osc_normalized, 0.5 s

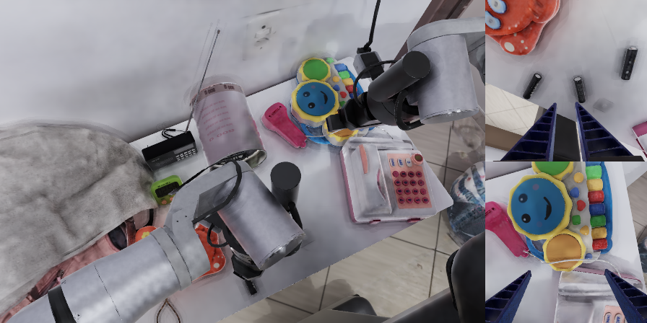R 398 -159 97, 31 -4 -95, -21 -98 -3, 103. L 243 128 63, -6 -5 -100, 57 -82 1, 27. Camera 186 199 746, 33 -15 -93, -42 -91 0

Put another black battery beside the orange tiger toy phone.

[0.000, 0.000, 0.000, 0.000, 0.000, 0.000, -1.00, 0.085, -0.088, 0.000, -0.013, 0.032, 0.269, 0.45]
